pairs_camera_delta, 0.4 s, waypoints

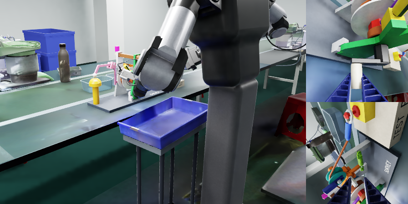R 117 -190 1559, -86 40 33, 35 92 -18, 23. L -55 -58 1341, -20 16 97, 43 -87 23, 17. Camera 473, 1 -94 -33

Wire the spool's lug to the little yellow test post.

R: grip=-1 | L: position x=+2 y=+3 z=+3 rotation rx=-0.1 ry=+0.1 rz=+0.2 grip=-17
